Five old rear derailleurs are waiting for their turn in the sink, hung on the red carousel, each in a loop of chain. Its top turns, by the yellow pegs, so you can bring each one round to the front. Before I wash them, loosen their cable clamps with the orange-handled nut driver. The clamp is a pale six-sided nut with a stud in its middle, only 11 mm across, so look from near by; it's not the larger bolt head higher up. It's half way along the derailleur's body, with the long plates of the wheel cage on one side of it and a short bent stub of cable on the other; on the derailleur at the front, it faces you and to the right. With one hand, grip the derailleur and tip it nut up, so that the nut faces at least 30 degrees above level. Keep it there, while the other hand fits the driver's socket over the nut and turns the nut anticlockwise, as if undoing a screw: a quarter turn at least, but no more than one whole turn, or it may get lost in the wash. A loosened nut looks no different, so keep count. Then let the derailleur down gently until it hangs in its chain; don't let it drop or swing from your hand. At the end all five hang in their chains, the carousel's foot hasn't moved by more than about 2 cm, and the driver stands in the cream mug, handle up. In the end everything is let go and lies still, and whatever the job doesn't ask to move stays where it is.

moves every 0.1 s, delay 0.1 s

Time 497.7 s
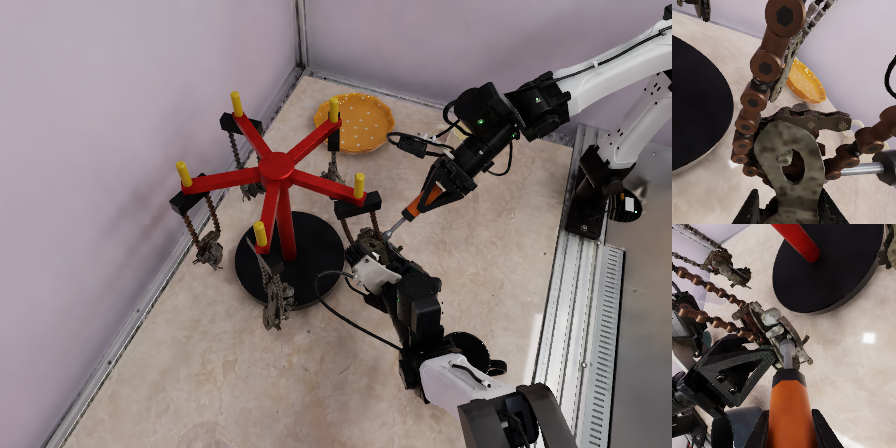C557 R538679375434565462514561578024 L519693359478530593568436537035

R500502500545459529490
R501501500552453533490
R501501499555450535490
R501500499556448536490
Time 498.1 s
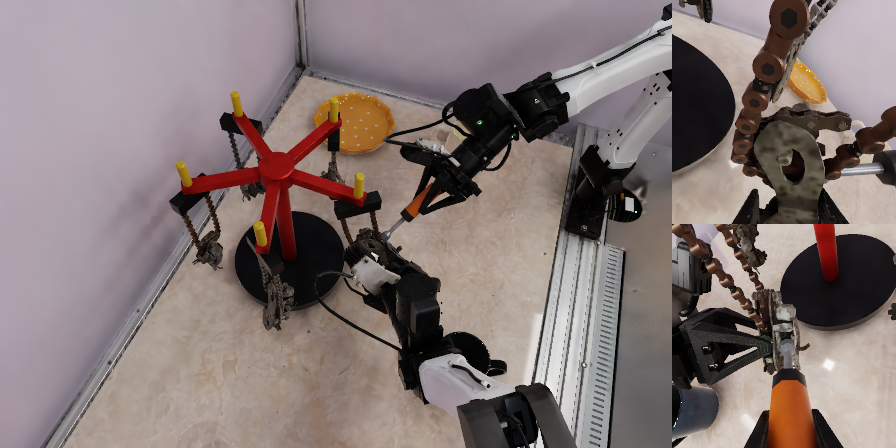C557 R537680375432563464482534592024 L519693359478530593567436537035

R502500498556447536490
R502500497557447536490
R502500497556446536490
R503500496556446536490
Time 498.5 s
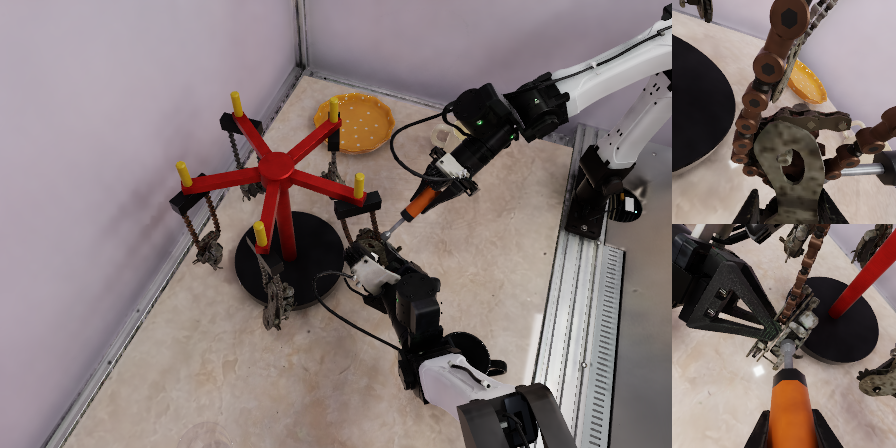C557 R537680376429560463437468571024 L519693359478530593567436537035

R503500496556446535490
R504501495556446535490
R504501495541458525490
R505501495527472516490
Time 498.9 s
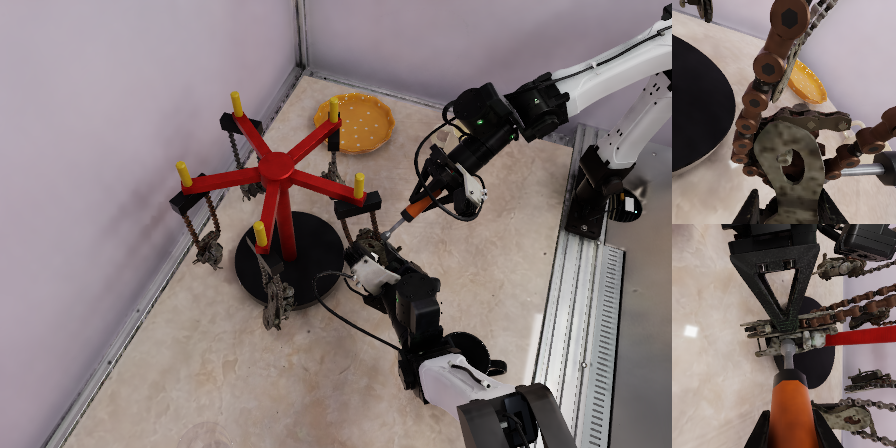C557 R537680376428557461435425511024 L519693359478530593567436537035

R506502495514483507490
R506503495507489503490
R506503495503492501490
R506503495501494499490
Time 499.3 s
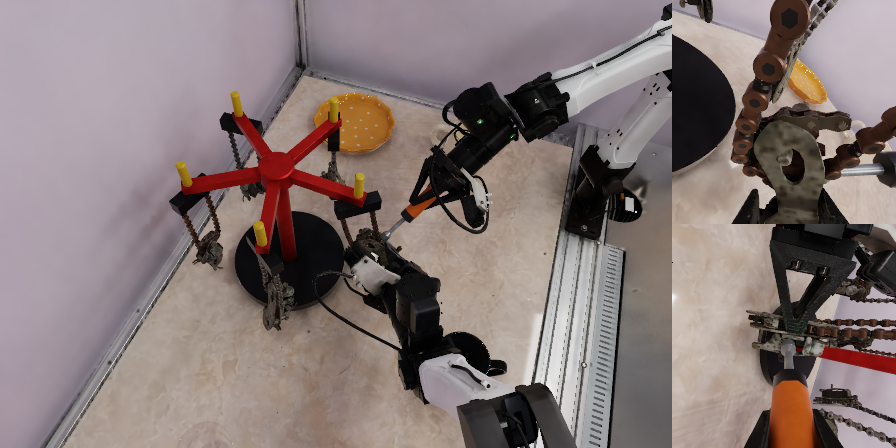C557 R537680376428556459443419488024 L519693359478530593567436537035

R506503495500495498490
R506503495499496498490
R506503495498497497490
R506503495497498497490
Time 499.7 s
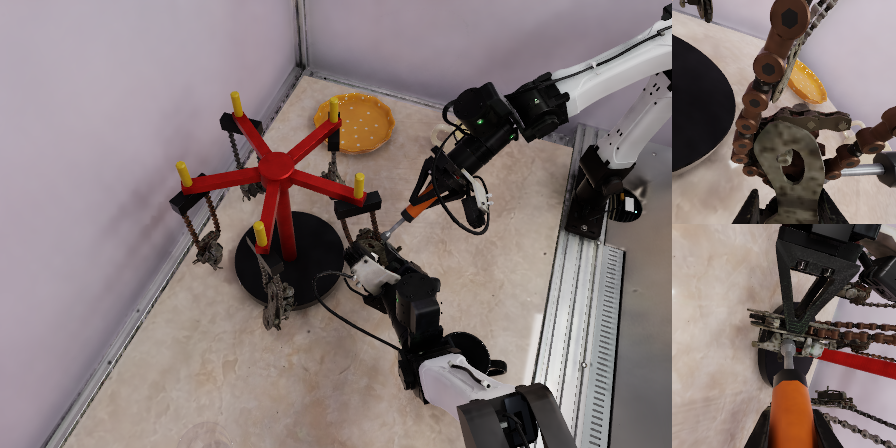C557 R537680376428556459445418484024 L519693359478530593567436537035

R506503495497498497490
R505503496497498497490
R505503496498498497490
R505503495498498497490
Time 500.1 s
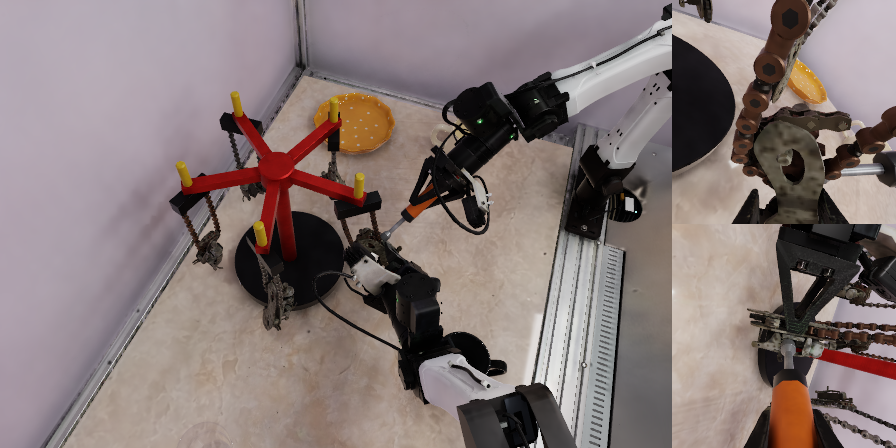C557 R537680376428556459445418484024 L519693359478530593567436537035

R505503496498498497490
R505503496498498498490
R509498499498498498490
R514494502499499498490
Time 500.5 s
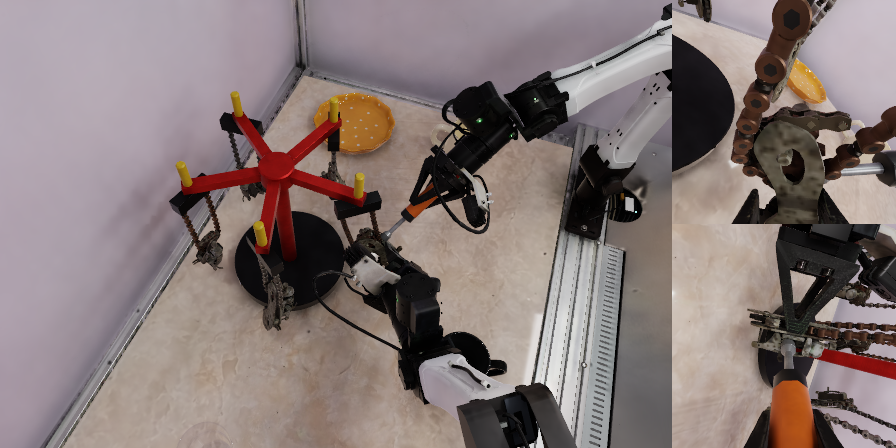C557 R537680376429556458445418485024 L519693359478530593567436537035

R523486508
R531478513
R536472517 L493502497497498506490
R530472530503504501490 L491503496495499511490
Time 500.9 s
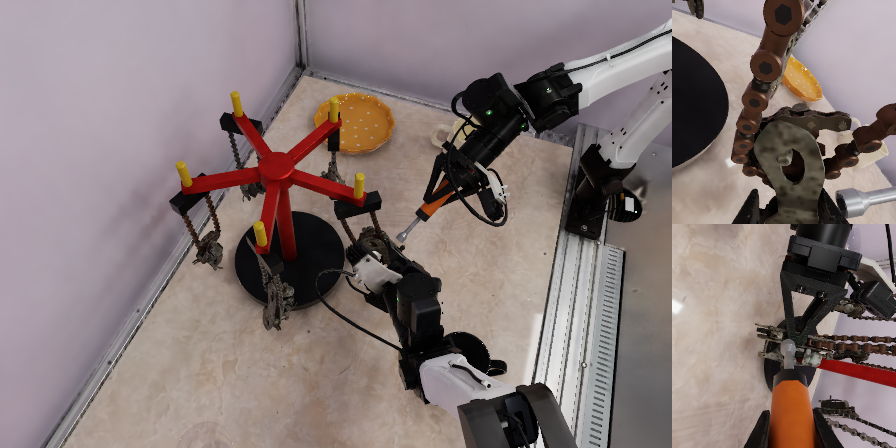C557 R545675374434556450443419485024 L520693359480529593568436535035

R519481536507508502490 L491503496494499513490
R512486539508510502490 L490504495492500516490
R507487536509510503490 L489504495491500517490
R503487535509510504490 L490503495491500517490
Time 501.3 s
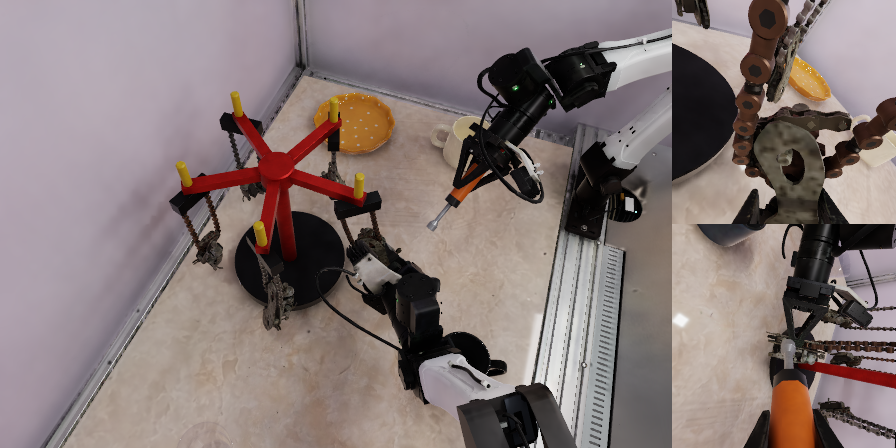C557 R555668377437555445441420487024 L518694358477531592574444538035

R496487531510510505490 L489503494490500519490
R491489528510510506490 L488504494489500522490
R486490525510510507490 L491502495490500517490
R484490525510511508490 L490502494490500517490
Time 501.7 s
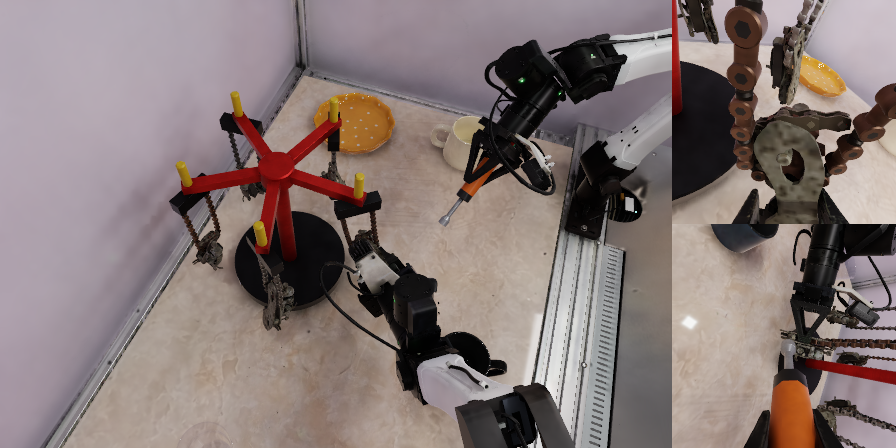C557 R559667379439557445439422486024 L516695357472533590581459541035

R483489525510511509490 L490502494490500517490
R482489525510511509490 L490503494490500517490
R483490525510511508490 L489503493490500517490
R484491522509510507490 L489503493489500517490
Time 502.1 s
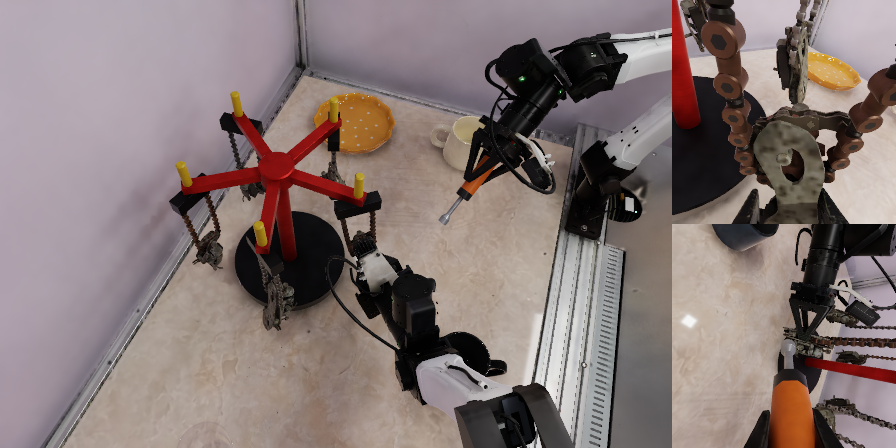C557 R559667380438557446440421486024 L514695356467534588586473542035

R487495518508509506490 L488503493489499517490
R491500514507507504490 L491503494491499513490
R494503511505506502490 L493503495493499509490
R496504509504505500490 L495503496494499506490
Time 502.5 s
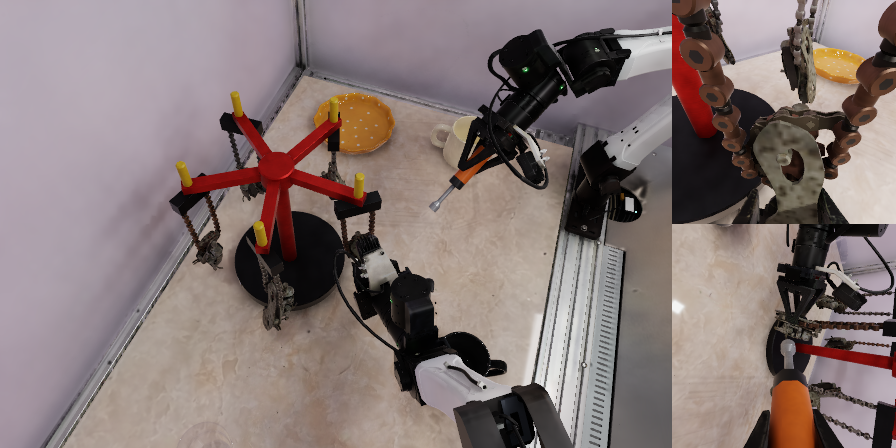C557 R556664383432555451444418485024 L512696356463534586589487543035

R498505506502503499490 L496503496495499504490
R500505503 L497503496496499503490
R500504501 L497503496496499502490
R501504499 L497502496496500501490
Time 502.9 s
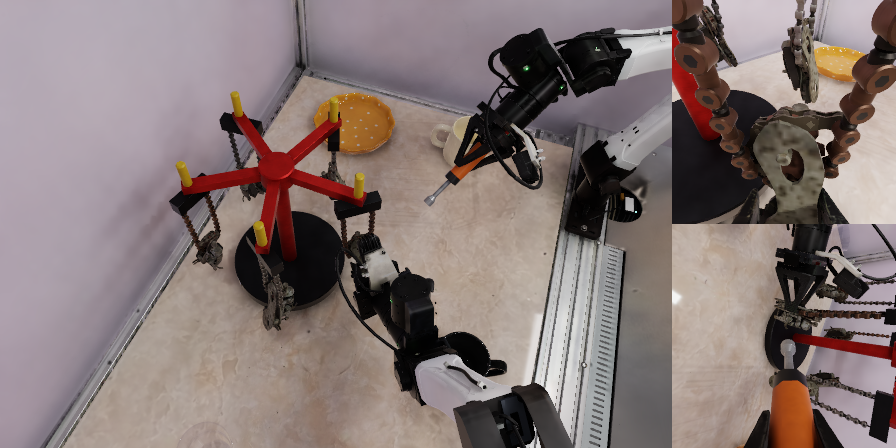C557 R555664385430556455444418485024 L512696356462534586589490544035

R501504499 L498503497497500501490
R501504499 L499503498
R501504499 L500502499
R501504499 L501502500
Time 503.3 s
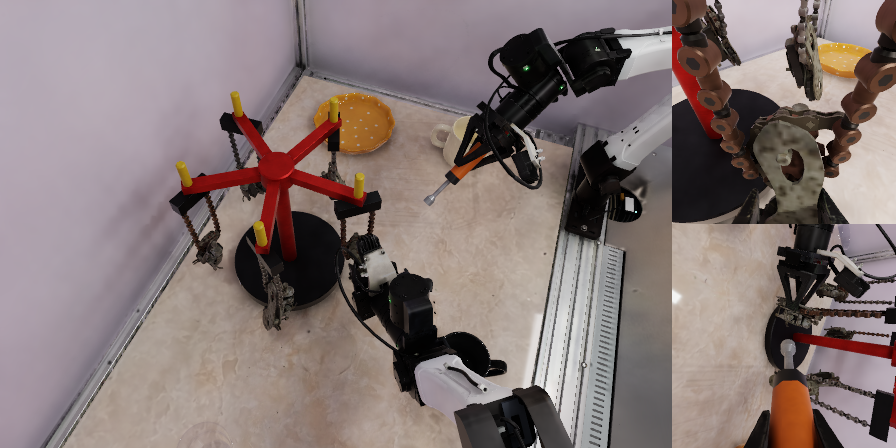C557 R555664385430556456444418485024 L511696355461536585589493544035

R501504498 L501502500
R501504498 L501502500
R501504498 L501502500
R501504498 L501502500
R501503498 L501502500
R501503499 L501502500
R501502499 L501502500
L501502500
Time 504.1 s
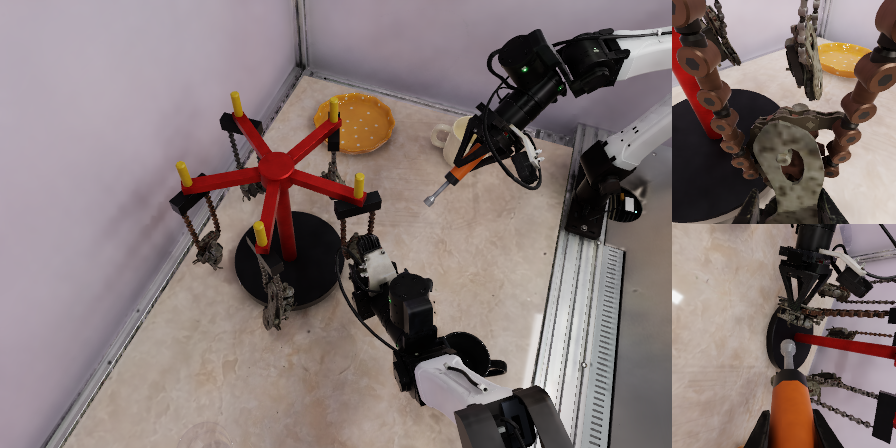C557 R555665385430557456444419485024 L511696355461536585589493544035

L501502500
hold
hold
R500499500486514490490 L500502499499500499527
R500499500471527481490 L500502499499500499527
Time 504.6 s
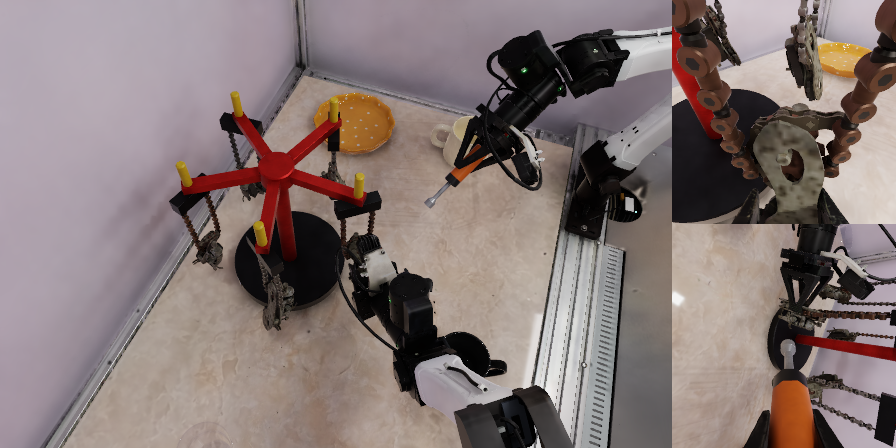C557 R555665385431557455443419486024 L511696355461536585589493544035

R500499500460537474490 L506497487499500499525
R500499501455542470490 L513496473
R500499501462536475490 L514499468
R500499501461536474490 L515499463497499498500
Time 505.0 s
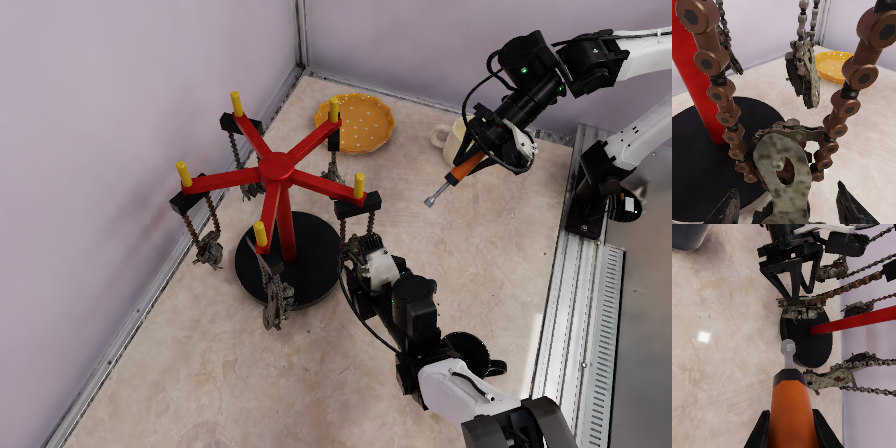C557 R555665385430557458429435529024 L512690352461533586590492544060

R500499501460537473490 L516499464496499498500
R500499501465533477490 L516506467494499498500
R503498509475529481490 L515500470494500497500
R507497516484524486490 L514495472493500497500
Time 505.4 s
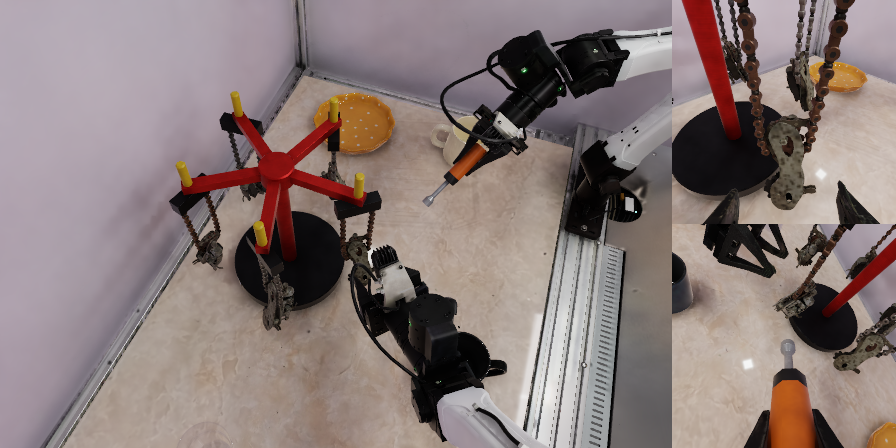C557 R555665385430559460433464564024 L515683344460530587590492544060

R510497521491521489490 L513498472491500497500
R512494525495520491490 L514496472490499496500
R513490527498520492490 L513497473489499496500
R513489527499519492490 L513501474488499495500
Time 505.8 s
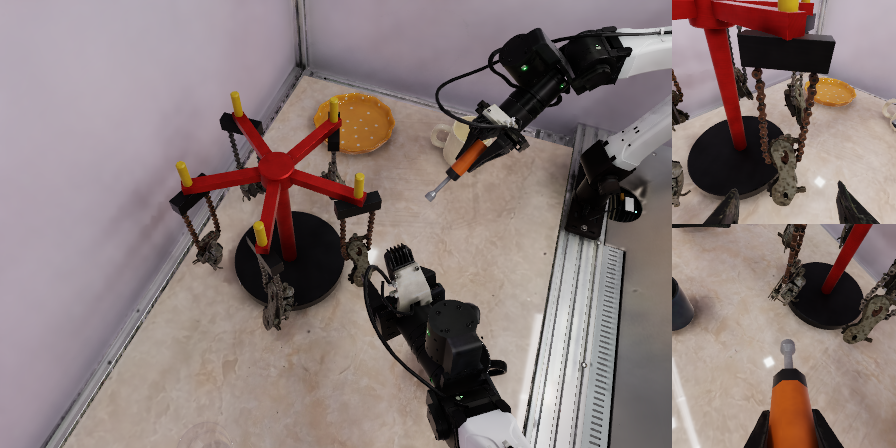C557 R556666388431563464442483580024 L518669337460525588590492543060

R514487532500521492490 L509511482489499495500
R515484535500523491490 L505519490490499496500
R517483538500525491490 L503527497490499496500
R519483539500526490490 L502530500490499496500
